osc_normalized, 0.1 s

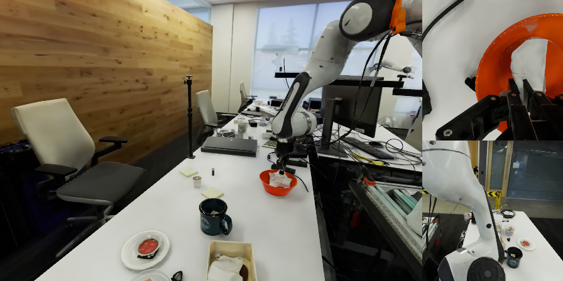R 358 -403 86, -3 -1 -100, 37 93 -2, 9. Camera 474 556 564, 24 -91 -33, -97 -25 1

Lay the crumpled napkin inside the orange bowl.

[-0.004, -0.007, -0.008, 0.000, 0.000, 0.000, 0.99]
